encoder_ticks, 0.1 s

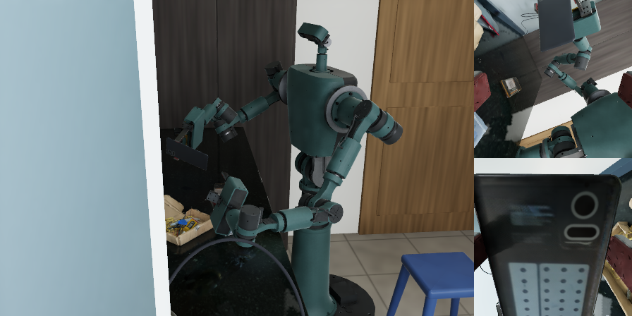R joints 156 -95 23 82 19 -52 -65, 565 52 262, 69 64 -34, -3 -45 -89, 76. L joints -127 -77 86 -57 -106 104 15, 498 296 202, -7 -99 10, -37 12 92, 85. Camera 945 1678 831, -32 -88 -34, -94 34 0
3826,962,2308,2982,2262,1454,1309,76,603,1177,3022,1395,846,3236,2215,85

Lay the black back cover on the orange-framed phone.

3815,976,2266,3036,2243,1539,1259,71,603,1177,3022,1395,846,3236,2215,86
